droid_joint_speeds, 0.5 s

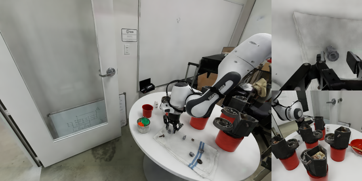R joints 1 73 17 -82 -31 151 -65, 621 200 27, -2 2 -100, -99 -13 1, 40. Camera 333 716 607, 71 -53 -46, -59 -81 2

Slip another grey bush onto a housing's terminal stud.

[0.00, 0.02, 0.00, 0.02, 0.00, 0.00, 0.00, 0.52]
